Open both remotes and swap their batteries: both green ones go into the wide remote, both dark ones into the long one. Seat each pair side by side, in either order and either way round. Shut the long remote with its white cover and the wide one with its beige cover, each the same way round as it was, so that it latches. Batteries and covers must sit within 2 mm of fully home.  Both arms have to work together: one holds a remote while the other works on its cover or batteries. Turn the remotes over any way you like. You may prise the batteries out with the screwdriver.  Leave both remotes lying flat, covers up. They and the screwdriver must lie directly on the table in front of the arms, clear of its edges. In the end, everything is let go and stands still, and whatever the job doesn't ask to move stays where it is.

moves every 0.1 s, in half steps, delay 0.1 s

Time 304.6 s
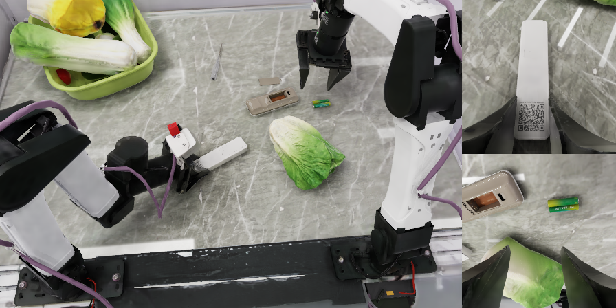C561 R550659385494599509600506502063 L482670337582529550553496415035

R541574512487480485500 L508502492
R535578510485490487500 L508502492
R533564512489496489500 L508502492
R531546518495498490500 L508502492
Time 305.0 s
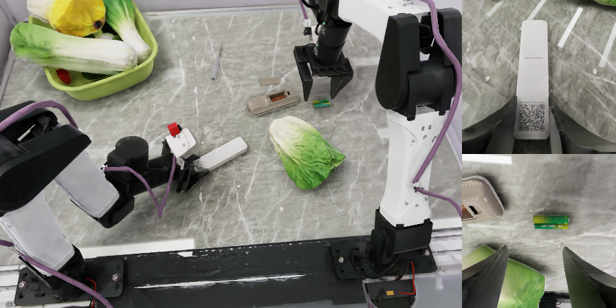C561 R552670384496600498599504514066 L482670337582529550553496415035

R531522520501500490500 L508502492
R531506522506500492500 L508502492
R531498520508502492500 L508502492
R531498518506502492500 L508502492
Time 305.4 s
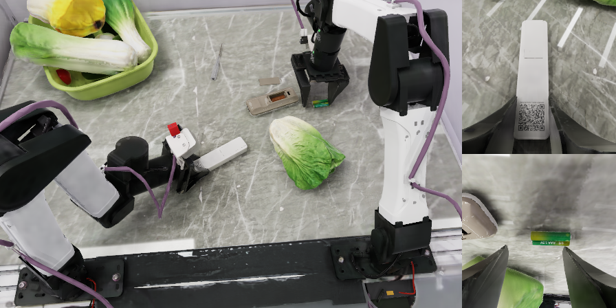C561 R552675384497600495599504515066 L482670337582529550553496415035

R531496518506502492500 L508502492
R531496516506502492500 L508502492
R527498516506502492500 L508502492
R523498511504502494500 L508502492
